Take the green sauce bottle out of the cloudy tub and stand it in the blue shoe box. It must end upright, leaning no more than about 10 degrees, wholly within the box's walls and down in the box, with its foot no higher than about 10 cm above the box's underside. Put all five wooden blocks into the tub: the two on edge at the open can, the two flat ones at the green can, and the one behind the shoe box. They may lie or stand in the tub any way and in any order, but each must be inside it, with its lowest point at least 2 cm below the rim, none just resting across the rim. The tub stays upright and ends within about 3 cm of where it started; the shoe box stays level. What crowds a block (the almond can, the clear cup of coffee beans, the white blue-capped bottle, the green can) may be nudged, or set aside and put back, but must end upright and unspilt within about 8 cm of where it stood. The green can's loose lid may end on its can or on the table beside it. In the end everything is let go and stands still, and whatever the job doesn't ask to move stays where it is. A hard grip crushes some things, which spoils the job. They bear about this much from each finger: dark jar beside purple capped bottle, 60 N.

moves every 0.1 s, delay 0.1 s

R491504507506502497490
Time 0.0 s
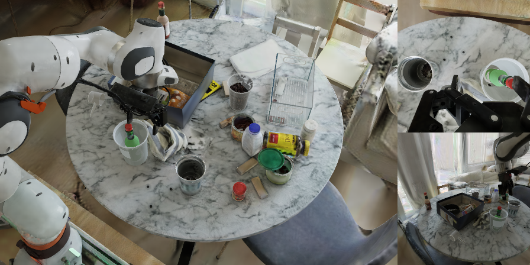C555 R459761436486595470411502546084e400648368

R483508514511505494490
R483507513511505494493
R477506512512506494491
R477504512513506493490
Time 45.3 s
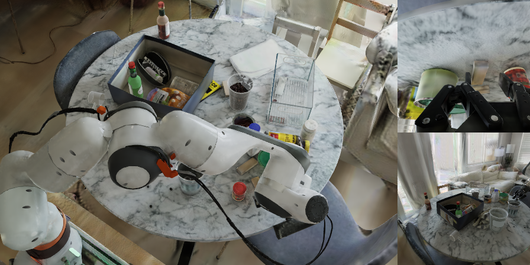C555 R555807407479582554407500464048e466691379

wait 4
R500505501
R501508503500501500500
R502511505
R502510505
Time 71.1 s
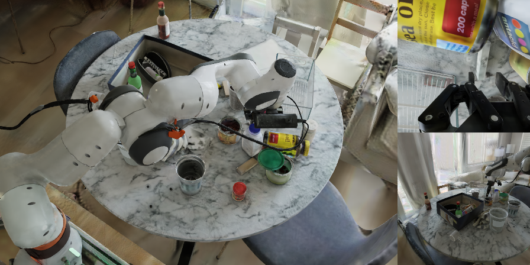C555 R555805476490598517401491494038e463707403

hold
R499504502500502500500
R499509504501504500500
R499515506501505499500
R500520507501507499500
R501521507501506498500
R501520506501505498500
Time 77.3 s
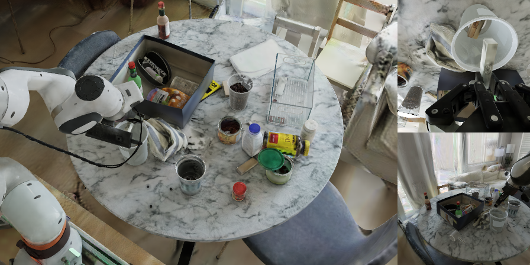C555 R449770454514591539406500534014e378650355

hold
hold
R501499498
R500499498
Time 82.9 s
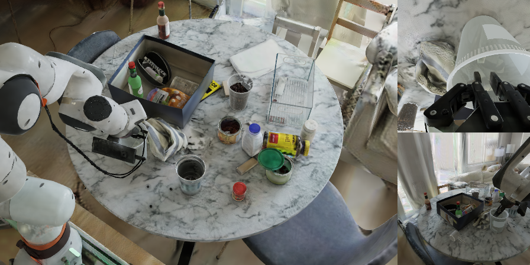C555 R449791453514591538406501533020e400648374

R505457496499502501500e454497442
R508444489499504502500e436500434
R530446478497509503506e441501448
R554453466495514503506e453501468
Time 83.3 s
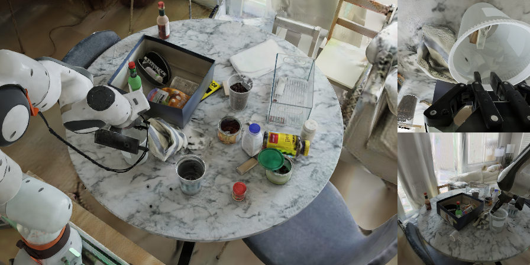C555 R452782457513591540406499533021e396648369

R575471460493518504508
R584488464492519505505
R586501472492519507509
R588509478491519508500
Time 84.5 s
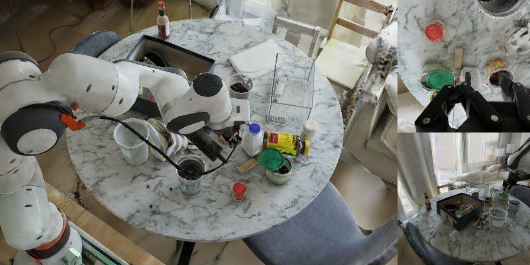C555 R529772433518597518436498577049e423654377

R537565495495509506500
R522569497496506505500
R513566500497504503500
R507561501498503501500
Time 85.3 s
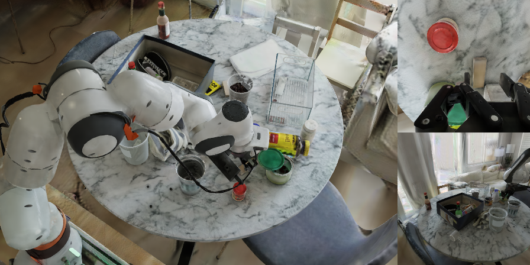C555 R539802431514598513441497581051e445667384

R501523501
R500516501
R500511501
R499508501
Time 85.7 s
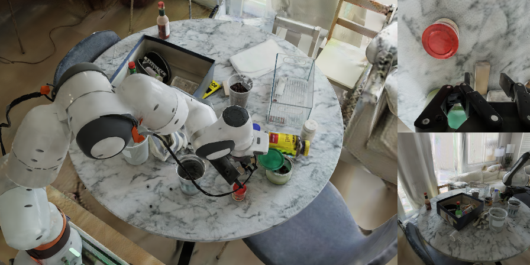C555 R539806431514598513441498581051e447670385

R499507501
R499506501
R499504501
hold
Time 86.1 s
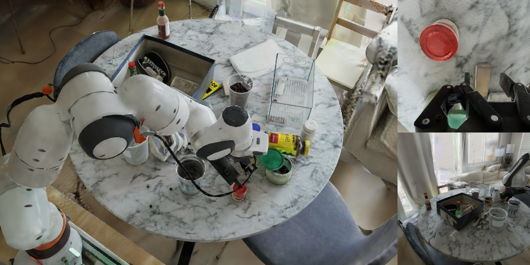C555 R539808431514598512442499581051e448671386

hold
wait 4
R500504502
R500510503
R500514503
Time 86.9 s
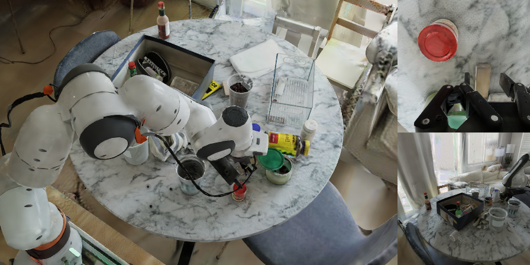C555 R539809431514598512442498581051e449671386

R501517502
R501517502
R502515501
R502509501
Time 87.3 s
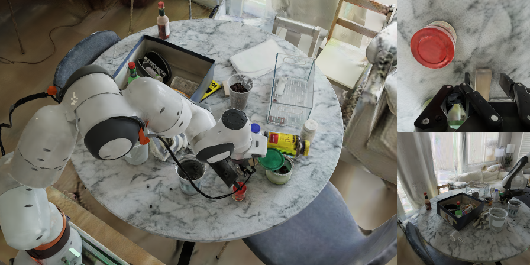C555 R539813431514598512442498581051e450673387

R502505501
R502502501
hold
hold
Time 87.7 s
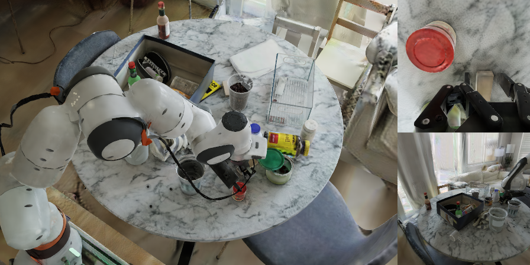C555 R539814432514598512442498582051e451674387

hold
R500501500501500500460
R500501500501500500460
R500501500500500500460
R500500500500500500462
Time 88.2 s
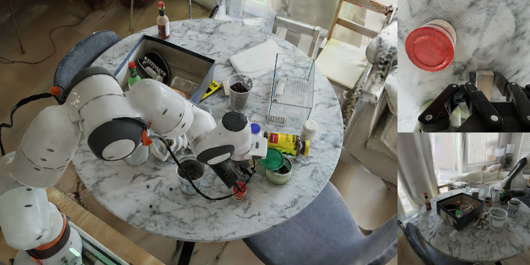C555 R539815432514598512442498582029e451674387

R499500500500500500472
R499500500500500500474
R499500500500500500475
R499500500500500500475
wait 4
R492490494
R484480489
R475465482
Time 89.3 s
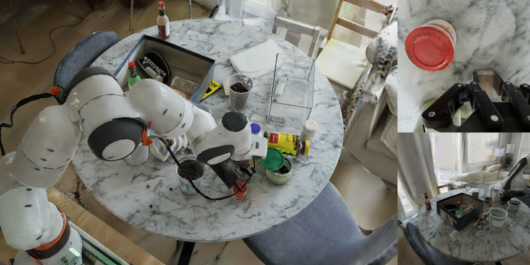C555 R539814431514598512442498582026e450673386

R468451476
R463440472
R458436469
R455435468
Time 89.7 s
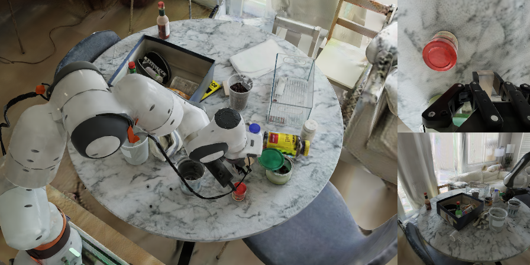C555 R534804428516598512443499582026e443666383

R453437468
R453438468500499503490
R453439468
R448440471499498503490
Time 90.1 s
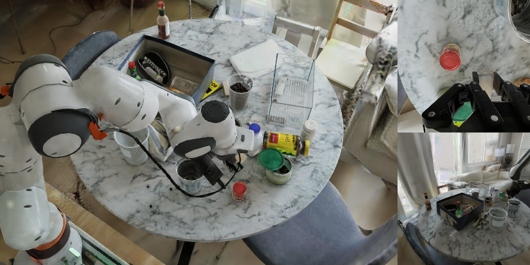C555 R526788421516598512443499582026e428656377

R444441474497497504490
R429449488493494508490
R418457500489491511490
R409468514484489514490
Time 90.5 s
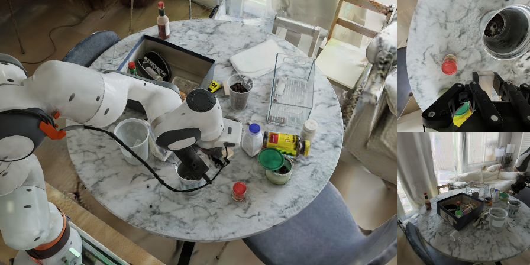C555 R509772417509599509439498579026e409649371

R406476522482488515490
R406481526480488515490
R409484526479488516490
R414483525478488516490
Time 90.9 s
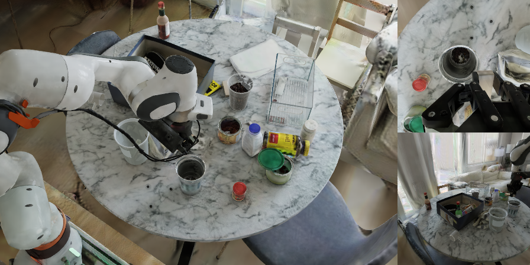C555 R484767426495600496430499571026e398648370

R418482526478488516490
R425482526479489515490
R430483526480490514490
R443490523483492513490
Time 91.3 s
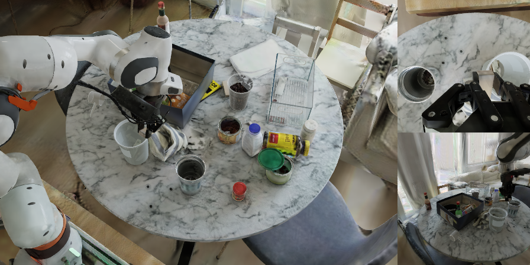C555 R457763436481595475421500561026e396648372

R452496520485493511490
R471507512489496509490
R485515505492499506490
R495511500494501504490
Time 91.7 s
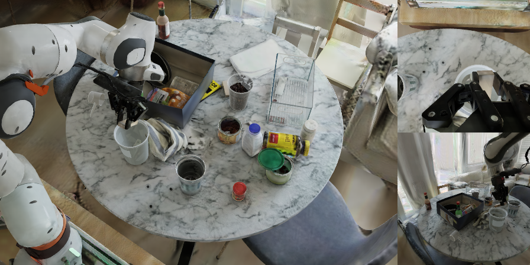C555 R443764442475589463416499554026e400649377

R500505497495501502490
R503498498497501500490
R504494498
R504493497
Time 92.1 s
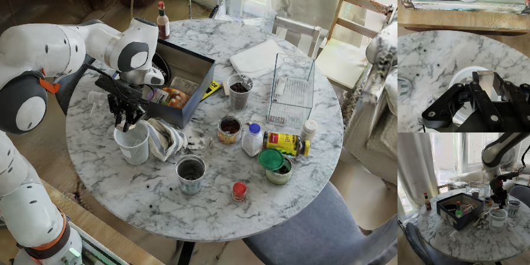C555 R441768443472588461416497554026e404649380

R504493497
R503494496
R502495496
R501496496
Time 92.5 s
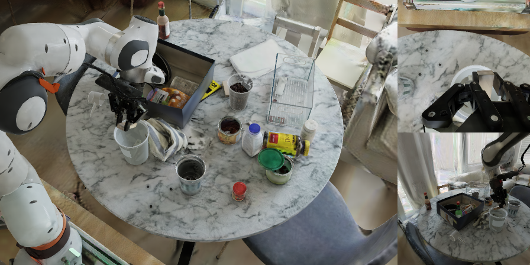C555 R442767443473588460416499554026e404649380

R500498497
R500499498
hold
hold
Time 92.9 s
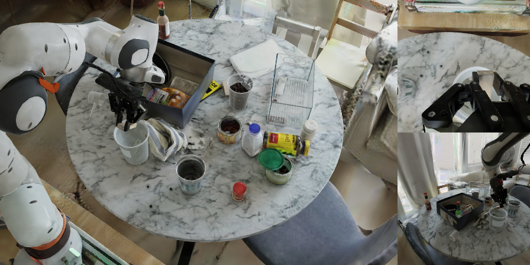C555 R442766442473587459416500555026e404650380

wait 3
R503498504
R506496507499500501490
R507506508
R507518508
R504534506
R502545504
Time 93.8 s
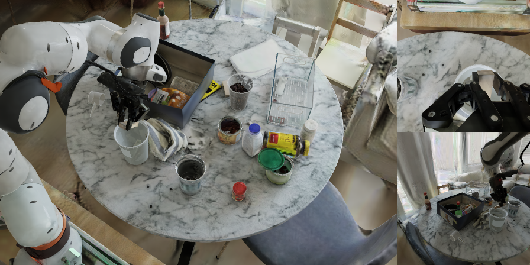C555 R444766443473587458416500554026e406650381

R501549504
R499550503
R499544502
R499538502
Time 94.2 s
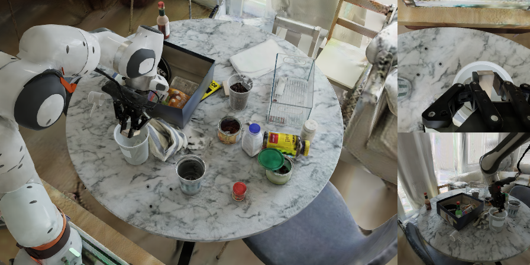C555 R444777443472586457416500554026e412652385

R499532502
R499528502
R500521502
R500515503
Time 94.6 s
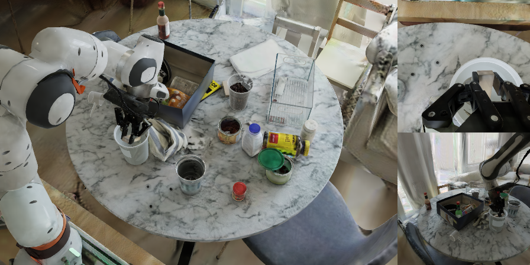C555 R443785442471585457416499555026e415654388

R500511503
R500509503
R500509503
R500509503
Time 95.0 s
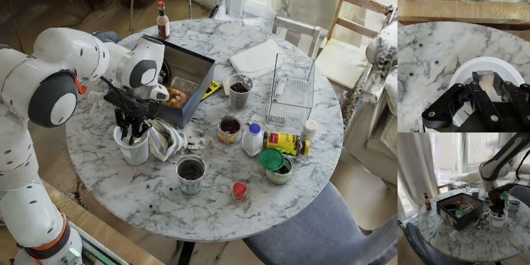C555 R443786442471586457416499555026e416654388

R500508502
R500506501
R500504500
hold
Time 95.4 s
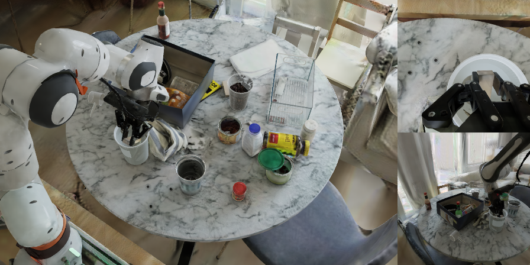C555 R443788443472586458416499555026e416654388

hold
hold
hold
R500499500500500500514
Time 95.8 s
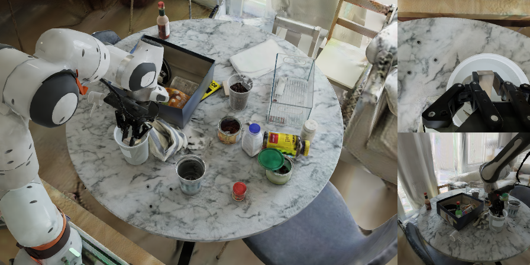C555 R443788443472586458416499555026e417654388

R500499500500500500506
R500499500500500500506
hold
hold
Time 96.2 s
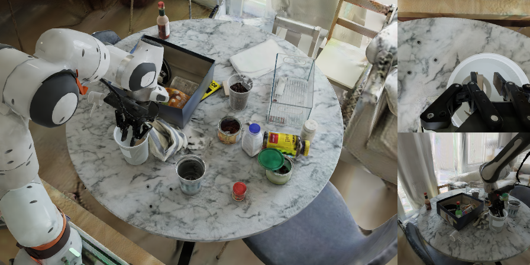C555 R443788443472586458416499555031e416654388

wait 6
R500487501
R500475501
R513465510502497499500
R524458519503495498500
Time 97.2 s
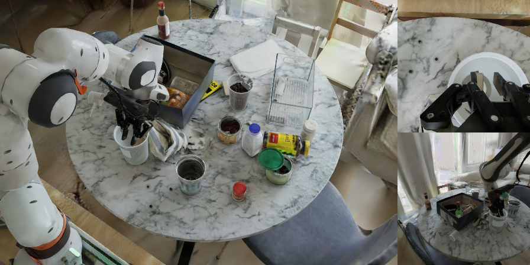C555 R444786444473587459416500555031e416654388

R541465532506491498500
R555475541508488497500
R565487546509486497500
R570498550509485498500
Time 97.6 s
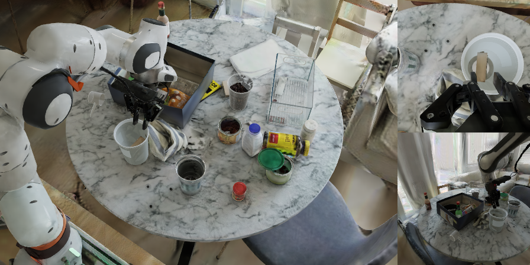C555 R459774454484592465412502547031e416654388

R573506555509484498500
R574511558510483498500
R575512560510483497500
R575512561511483497500
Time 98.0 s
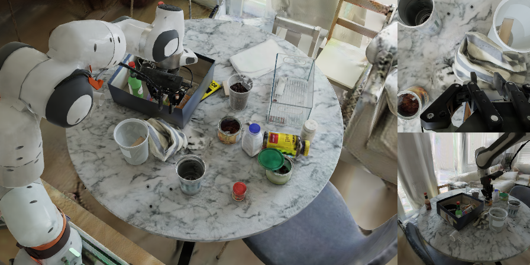C555 R480774469494596473406504533031e425660393

R576510562511483497500
R576509562511484497500
R577509562511484496500
R577510562511484496500
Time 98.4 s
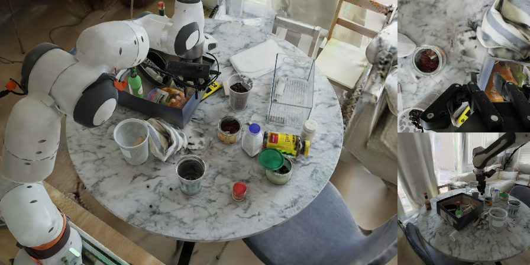C555 R499774483503598482402506521031e435667400

R572512557511484496500
R567513553510485496500
R557515544508488497500
R548515538507490498500
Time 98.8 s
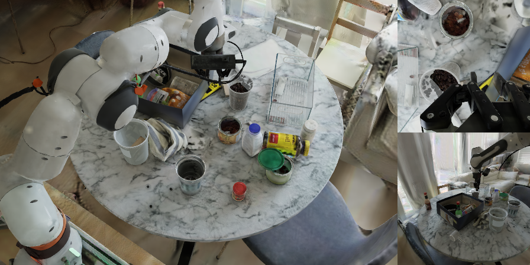C555 R518775497510599494401510508031e443678406

R535519528505493499500
R524522520503495499500
R516519512502496500500
R511514508501497500500
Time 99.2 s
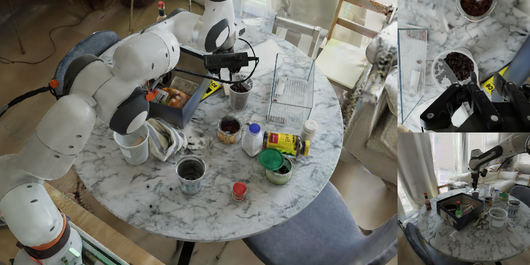C555 R527778504512599499401512503031e448687410

R509509505
R508506503
R507505502
R507506501
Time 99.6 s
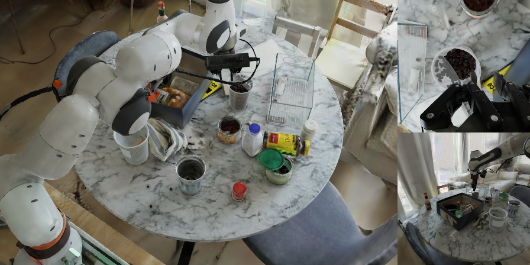C555 R527780506512599499401512502031e449690411

R505506500
R504505500
R501503501
hold
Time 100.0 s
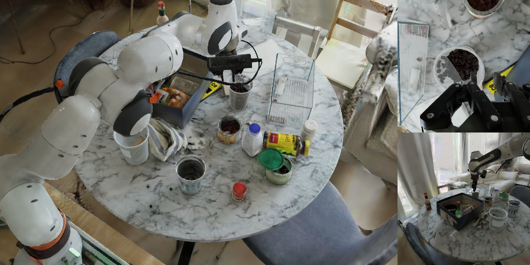C555 R529781506512599499401512500031e449691412

hold
R499498500
hold
hold
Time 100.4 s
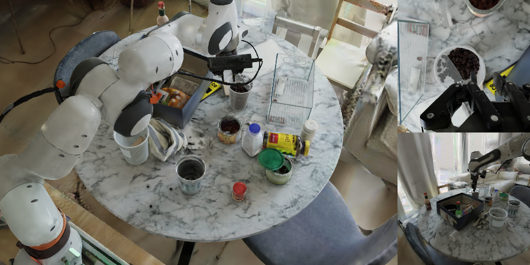C555 R529781506512599500401512500031e450692412

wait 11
R499506499
R499512499
R499517499
R501519500
R502518502
R503514503
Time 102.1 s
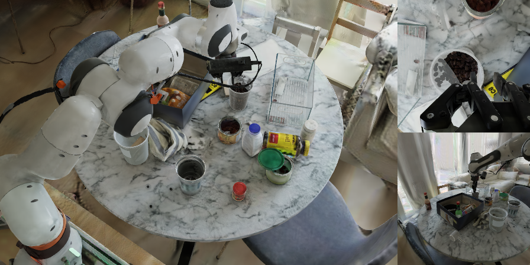C555 R529784505511599498401511500031e450692412

R503513504
R503512505
R503513505
R503514505
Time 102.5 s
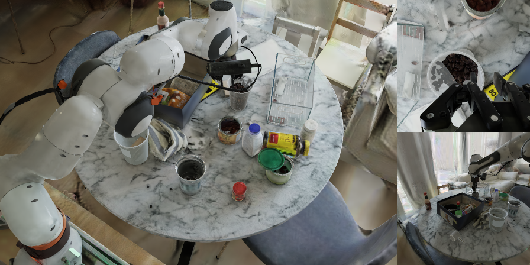C555 R529787505511599498401511500031e450693412

R503513505
R503510504
R503507505
R503505505
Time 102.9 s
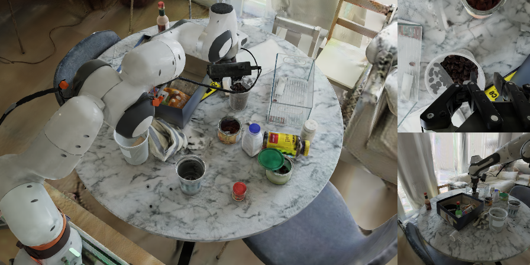C555 R529789505511599499401511500031e450694413

R503504505
R503504505
R502504504
R502504503
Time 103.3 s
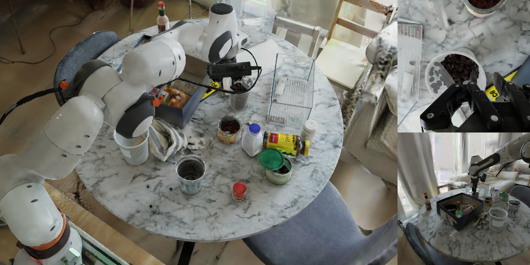C555 R529790505511599500401511500031e451694413

R501502502
hold
hold
hold
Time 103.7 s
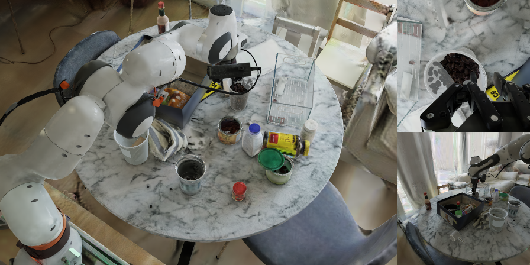C555 R529791506511599500401511500031e451695413

hold
R502499500
hold
hold
hold
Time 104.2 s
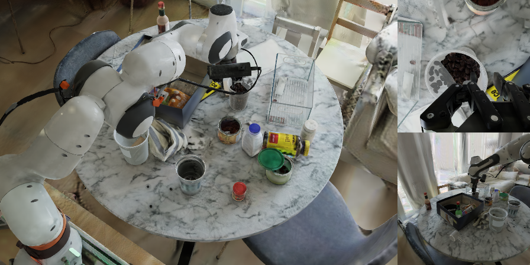C555 R529790506512599500401512500031e451695413

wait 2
R500501499499500500469
R500501499499500500469
R500500499499500500472
R500500499499500500482
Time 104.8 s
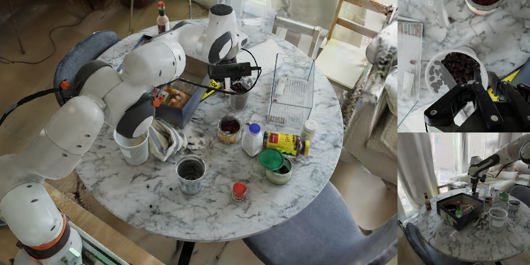C555 R530790506512599500401512500009e451695413

R499499499500500500491
hold
R499499498
R499499498
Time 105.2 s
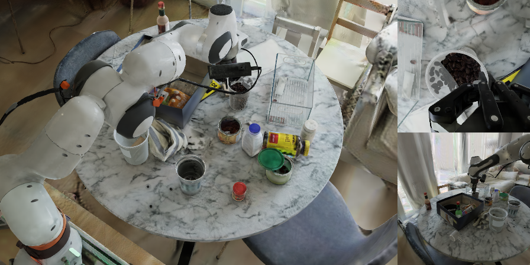C555 R530790506512599500401512500003e451695413

R499499498
R499499498
R499499498
R499499498
R504494494
R509489490
R516489485
R520489482
R516491486
R515493487
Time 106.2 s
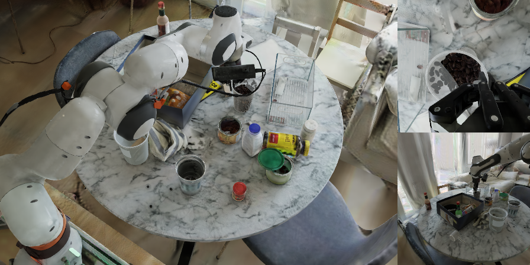C555 R535789502513599500401513502003e452695412

R512494490
R511494491
R509495493
R508497494
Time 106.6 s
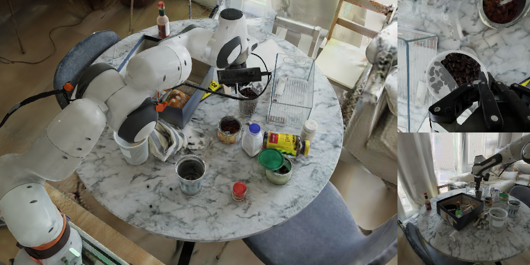C555 R538789498513599499401513502003e453695410

R506499495
R505501496
R504503497
R504505497
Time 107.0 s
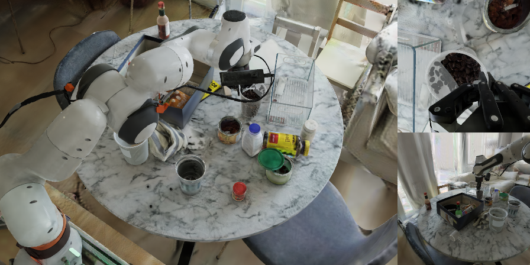C555 R540789496513599499401513502003e454695410

R503505498501498502497
R502504500501498502497
R501502501501497501497
R500500503501497501530
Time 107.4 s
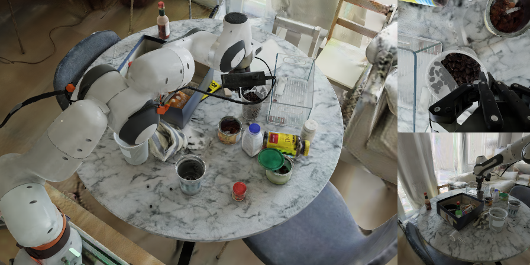C555 R541790495513599498401513502003e454695409

R500500503501497501530
R500500503501498501527
R500500503501498501518
R500500503501499501510
